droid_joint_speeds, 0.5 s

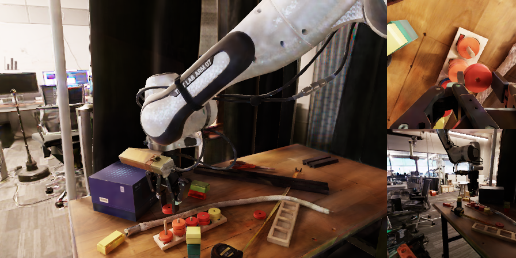R joints 19 19 -9 -109 3 129 87, 612 118 94, 0 1 -100, 98 20 0, 35. Camera 121 479 461, 71 -66 -25, -69 -73 -3

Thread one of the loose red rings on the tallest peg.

[0.02, 0.00, -0.02, 0.00, 0.01, 0.00, -0.01, 1.00]
